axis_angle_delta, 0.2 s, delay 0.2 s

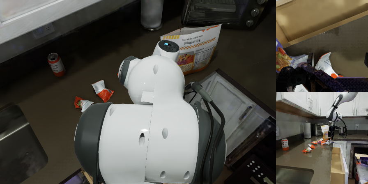R 424 -273 77, 4 11 -99, 16 98 11, 88. Camera 1 7 911, 50 -25 -83, -46 -89 0

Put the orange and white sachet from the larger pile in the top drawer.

position: 4.7 -1.7 0.5; rotation: -0.23 0.06 0.97 16.0; gripper: 8.8
